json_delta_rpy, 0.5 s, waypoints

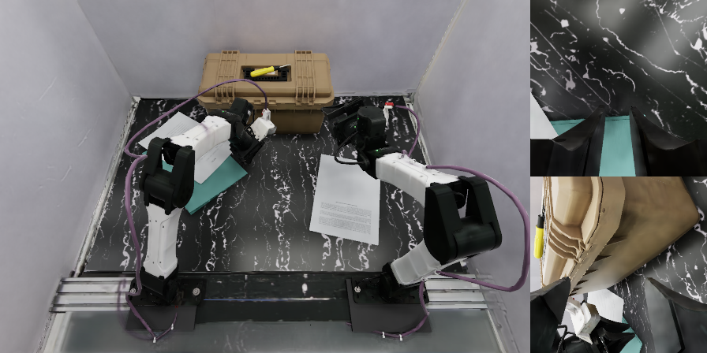R 467 -169 189, 93 18 -33, -23 -42 -88, 71. L 426 94 37, 23 -34 -91, -81 -59 2, 22. Camera -121 24 846, 51 1 -86, -1 -100 -2

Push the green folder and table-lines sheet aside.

{"right": {"rotation": {"roll": 0.0, "pitch": 0.0, "yaw": 0.1}, "grip": 0.78}, "left": {"position": {"x": -8.7, "y": 9.9, "z": -27.4}, "rotation": {"roll": 1.6, "pitch": 0.9, "yaw": 0.4}}}
